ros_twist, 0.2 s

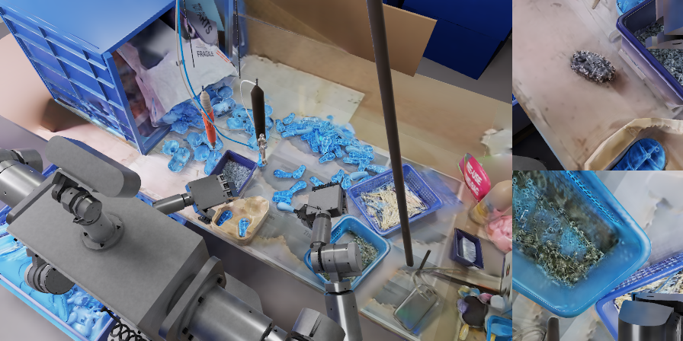R 485 -281 174, 2 -31 -95, -99 10 -6, 82, tips -59 -47 147, -84 -141 146, -59 -159 143, -6 -90 64. L 355 78 115, -8 22 -97, 99 -5 -10, 81, tips -58 67 139, -74 155 130, -53 183 130, -11 105 32. Camera -97 -384 1211, 49 31 -82, 52 -85 -1

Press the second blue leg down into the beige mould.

right_twist: {linear: {x: 0.000, y: 0.000, z: 0.000}, angular: {x: 0.00, y: 0.00, z: 0.00}}
right_gripper: {position: 0.083}
right_thumb: {thumb_x: 0.000, thumb_y: 0.000, thumb_z: 0.000}
right_index: {index_x: 0.000, index_y: 0.000, index_z: 0.000}
right_middle: {middle_x: 0.000, middle_y: 0.000, middle_z: 0.000}
right_ring: {ring_x: 0.000, ring_y: 0.000, ring_z: 0.000}
left_twist: {linear: {x: -0.010, y: 0.037, z: 0.043}, angular: {x: 0.02, y: -0.01, z: -0.01}}
left_gripper: {position: 0.084}
left_thumb: {thumb_x: 0.000, thumb_y: 0.000, thumb_z: 0.000}
left_index: {index_x: 0.000, index_y: 0.000, index_z: 0.000}
left_middle: {middle_x: 0.000, middle_y: 0.000, middle_z: 0.000}
left_ring: {ring_x: 0.000, ring_y: 0.000, ring_z: 0.000}
